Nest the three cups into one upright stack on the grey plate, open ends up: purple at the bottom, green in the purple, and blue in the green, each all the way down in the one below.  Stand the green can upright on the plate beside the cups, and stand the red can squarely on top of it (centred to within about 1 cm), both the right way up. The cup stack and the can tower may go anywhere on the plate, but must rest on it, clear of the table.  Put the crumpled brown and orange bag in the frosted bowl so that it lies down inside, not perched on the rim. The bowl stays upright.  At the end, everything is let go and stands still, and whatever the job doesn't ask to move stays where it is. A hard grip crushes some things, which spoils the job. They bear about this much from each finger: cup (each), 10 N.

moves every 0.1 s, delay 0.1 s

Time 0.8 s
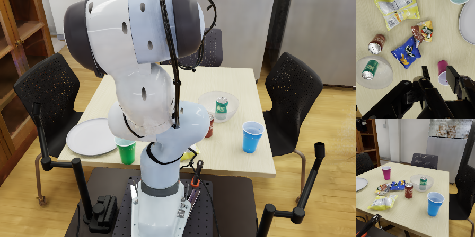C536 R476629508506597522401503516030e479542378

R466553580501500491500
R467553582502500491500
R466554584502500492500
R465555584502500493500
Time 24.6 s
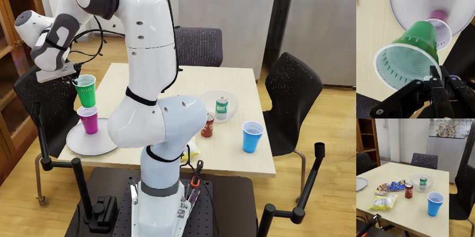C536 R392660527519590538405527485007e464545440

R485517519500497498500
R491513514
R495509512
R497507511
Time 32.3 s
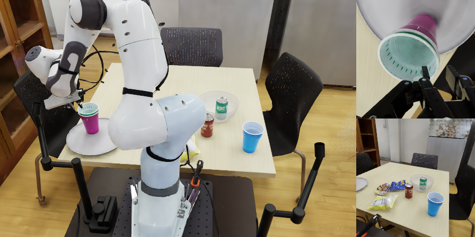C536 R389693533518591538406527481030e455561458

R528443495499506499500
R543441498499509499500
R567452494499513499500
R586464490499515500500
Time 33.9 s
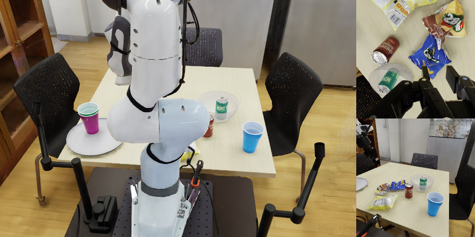C536 R486672522542590512419531550030e483538428

R589504491503527503500
R589505492503526502500
R589507494504525502500
R590509495504524501500
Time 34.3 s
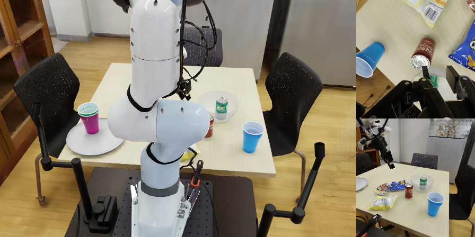C536 R514673517543590501435531570030e488538427

R591513498503523501500
R593516501503521500500
R594520504502519499500
R595524506502518499500
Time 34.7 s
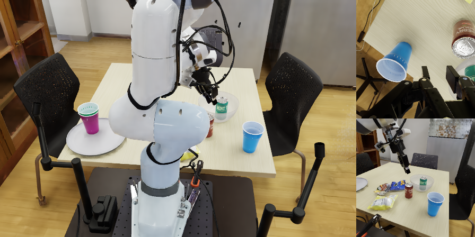C536 R540676511542591493452529583030e494540431

R587530507501514499500
R579534509501511499500
R556534511501507499500
R537532512501503499500
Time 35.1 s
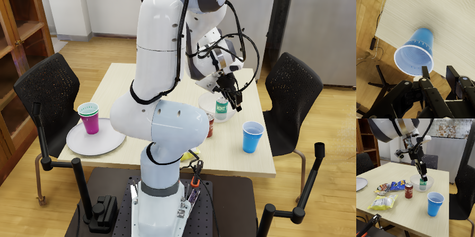C536 R563683509541591487465528589030e501544439

R521523513
R513514513
R510506512
R509503511
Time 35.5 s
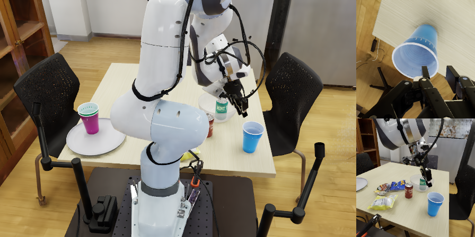C536 R566688509540591486465529589030e504547444

R509502510
R508502509
R508503508
R506503505
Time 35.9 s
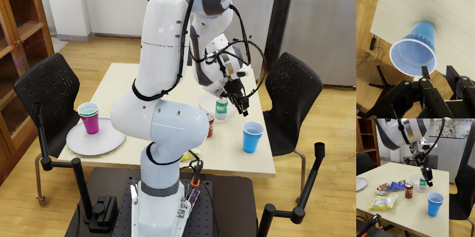C536 R567688511541590488465528589030e504548445

R503503503
R501502501
hold
hold
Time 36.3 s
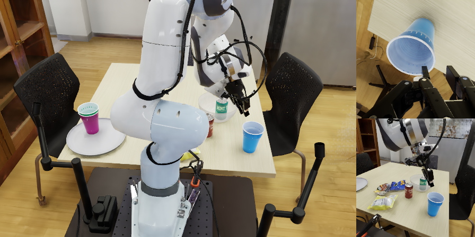C536 R568689512541590488465528590030e505548447

R499498499
R499498499
R499498499
R499498499
R499498499
R499498499
R499498499
R499498499
R499498499
R499498499
R499498499
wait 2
R499500498
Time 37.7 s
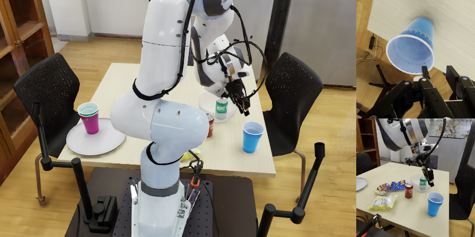C536 R568689512542590488466528590030e505548447

R499501498
R499501498
R499501498
hold
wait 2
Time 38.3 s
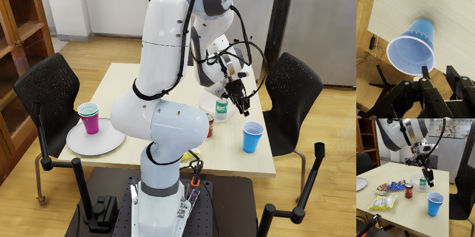C536 R568689512541590488466528590030e505549447

hold
R503503503
R505507506
R510517506
R515528506
R519536505
R521540505
R520538505
R517534506
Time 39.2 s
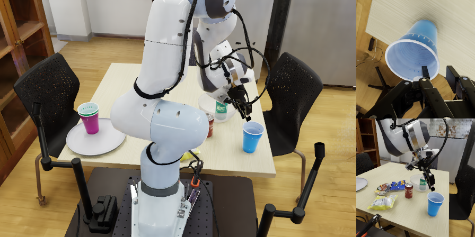C536 R571697510540591487465528589030e507552451

R512526505
R508520503
R506514504
R505510505
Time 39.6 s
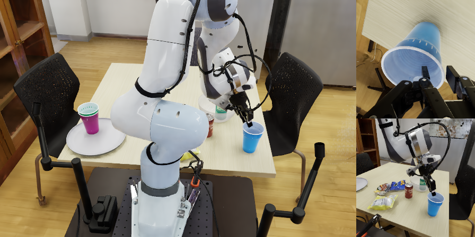C536 R573702509541591487465528589030e509555454

R505508506
R505508506
R505508506
R505508506
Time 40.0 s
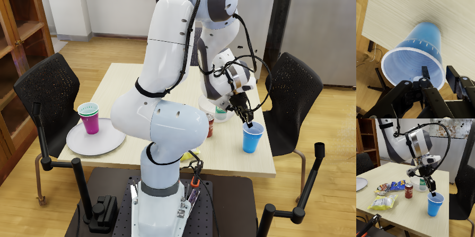C536 R573702509541591487465528589030e509555455

R505507506500501500477
R504506505499500500477
R502504504499500500479
R500502502500501500489
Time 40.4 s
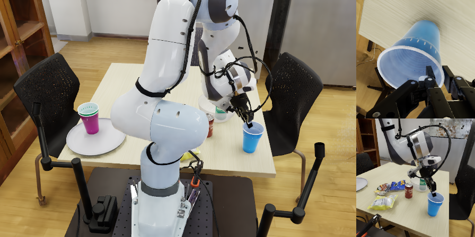C536 R575704510541590487465528589008e510557456

hold
R498499499
R497499499
R497499499
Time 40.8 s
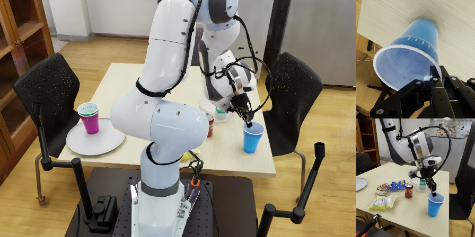C536 R575704511541590487465528590006e510557457

R497499499
R498499498
R499499498
R499499497
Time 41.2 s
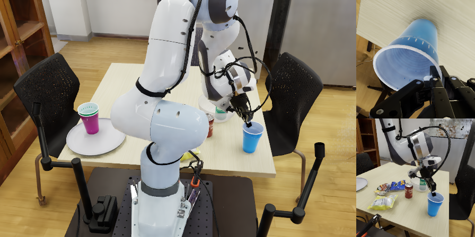C536 R574704511541590488466528590006e510557457

R499499497
R499499497
R499499497
R499499497
R499499497
R499499498
R499499498
R499499498
R499499498
R499499498
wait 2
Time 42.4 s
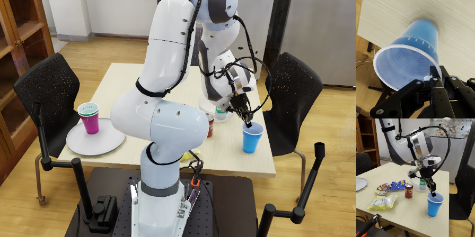C536 R574704510541590487466528590006e510557456

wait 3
R501499501
R501499501
R504499495
R506499489
R504494487
R500490489
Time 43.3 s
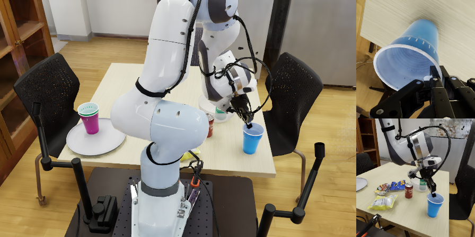C536 R575704508541590486467529590006e510556455

R496477493501497500500
R495465496501496500500
R491448502500493500500
R488436507500491500500
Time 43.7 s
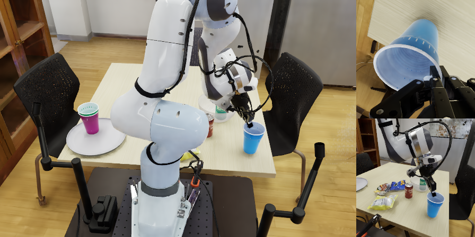C536 R574697506541590487466529590006e507552450

R468432509500489500500
R451432509500487500500
R432441507500485501500
R422449506500484501500
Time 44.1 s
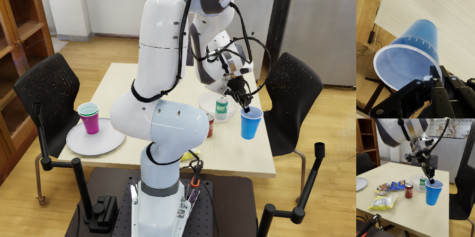C536 R564679510543590491457529585006e501543438

R417458505500482501500
R417464504500481501500
R417470505500481501500
R418473506501480500500
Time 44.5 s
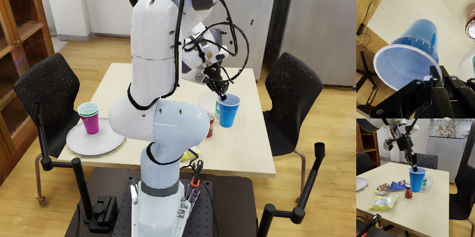C536 R538669513543590499442529576006e492538424

R419476508501479500500
R419478509501479500500
R419479510500479500500
R418480511500478500500
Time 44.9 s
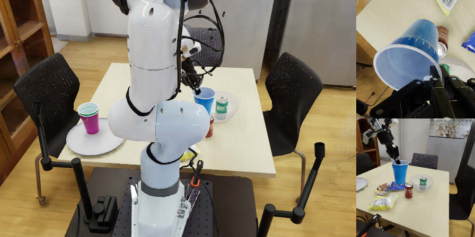C536 R512663516542591508427528563006e487536416

R418482513500478500500
R417483514501477500500
R417485514501478500500
R417486516501478499500
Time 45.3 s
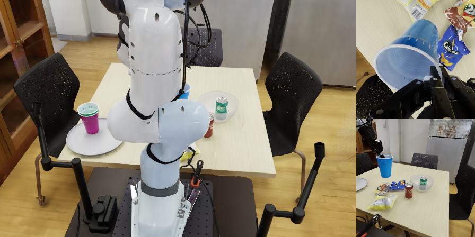C536 R486660518539591517415528545006e484536412

R416486518500478499500
R415486521500478500500
R413488523500478500500
R411492524499479500500
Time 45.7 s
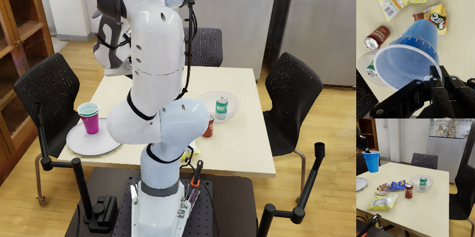C536 R462656520535590526407528525006e481536412

R409496525499480500500
R407498526498481500500
R406500526498482500500
R405501527498482500500
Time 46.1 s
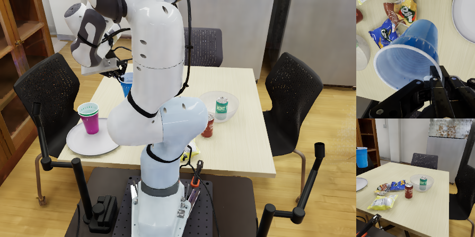C536 R436654523529590533404529506006e477537418

R405504528499483500500
R404506529499484500500
R409510529500486500500
R413513529500488500500
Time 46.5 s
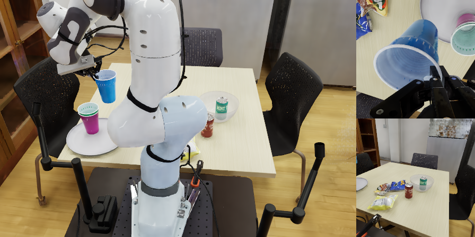C536 R411654526524590536405529491006e470540429

R427518528500490500500
R439522526500493500500
R458523524500496501500
R471521521
